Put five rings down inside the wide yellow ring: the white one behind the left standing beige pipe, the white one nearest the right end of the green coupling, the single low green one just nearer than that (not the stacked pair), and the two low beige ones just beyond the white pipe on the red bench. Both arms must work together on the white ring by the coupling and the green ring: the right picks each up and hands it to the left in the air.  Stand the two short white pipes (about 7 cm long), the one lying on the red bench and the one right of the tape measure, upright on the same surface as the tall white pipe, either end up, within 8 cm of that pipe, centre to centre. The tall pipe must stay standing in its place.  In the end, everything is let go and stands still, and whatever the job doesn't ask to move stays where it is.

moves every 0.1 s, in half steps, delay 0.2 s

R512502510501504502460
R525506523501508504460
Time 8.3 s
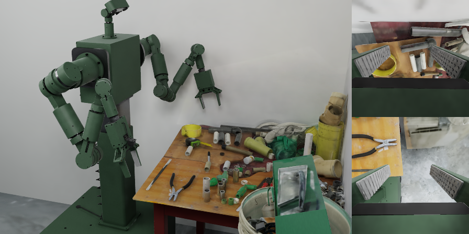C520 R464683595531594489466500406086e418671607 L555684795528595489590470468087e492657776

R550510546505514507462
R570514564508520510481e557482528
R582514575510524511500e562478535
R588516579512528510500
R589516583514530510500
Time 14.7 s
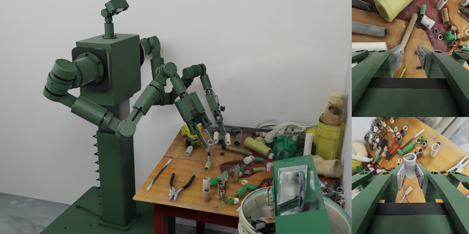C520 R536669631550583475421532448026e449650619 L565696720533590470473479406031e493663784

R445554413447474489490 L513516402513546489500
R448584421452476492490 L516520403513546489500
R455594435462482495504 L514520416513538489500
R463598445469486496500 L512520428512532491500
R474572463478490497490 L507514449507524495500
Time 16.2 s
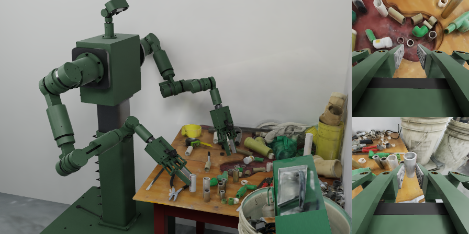C520 R519695604570553452443500418026e410665591 L570703686528591469425500434031e508645775

hold
R500500500500500500490
hold
R500500500500500500504
hold
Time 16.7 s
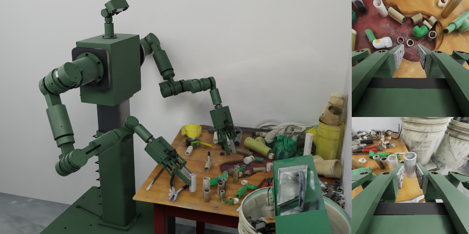C520 R519695604570553452443500418026e410665591 L570703686528591469425500434031e508645774

R501512504500500500490 L508512493
R502524506 L515524484
R501536508500500500504 L522538477
R500542511 L527548473
R500530506500500500490 L517542483
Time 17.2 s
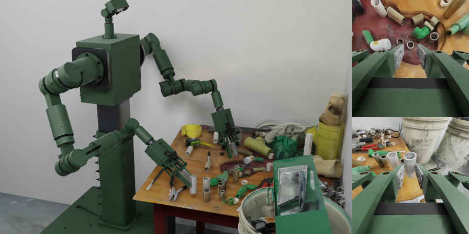C520 R520700605570553452443500418026e409666592 L573709682528591468425500434031e509642773

R501518502 L508532493
R501514502500500500504 L504526494
R498514501 L503520497e510494503
R498508501500500500490 L502510499e509500507
hold
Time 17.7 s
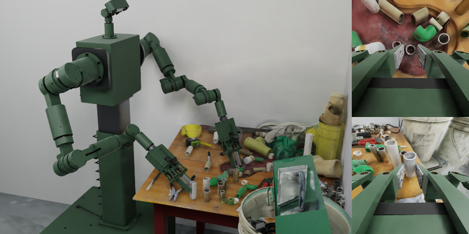C520 R520705606570553452444500417026e408666593 L575717679527591468425500434031e510638770

R500500500500502500504
hold
hold
R500500500500500500490
hold
